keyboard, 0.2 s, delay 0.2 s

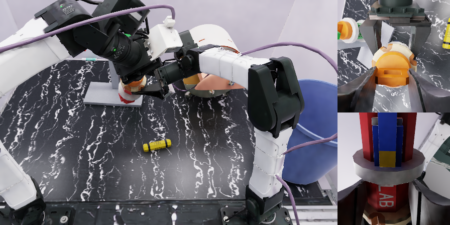R -73 459 547, -91 35 -24, 38 46 -80, 47. L -56 379 508, 42 67 61, 38 48 -79, 38. Camera 708, 4 72 69, 100 -6 0

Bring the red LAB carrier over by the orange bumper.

R> f1 s1 q1 x45 L> x7
